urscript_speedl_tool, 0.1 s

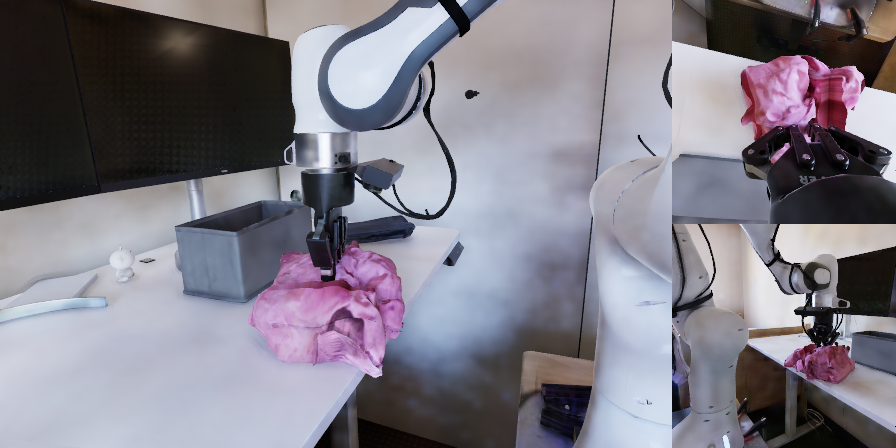R -17 219 571, -2 100 0, -26 0 -97, 19. Camera 291, -1 23 97, 100 4 0

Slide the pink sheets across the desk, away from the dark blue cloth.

speedl(in_tool([0.000, 0.000, 0.000, 0.02, -0.04, -0.04]), a=5)
rq_move(255)
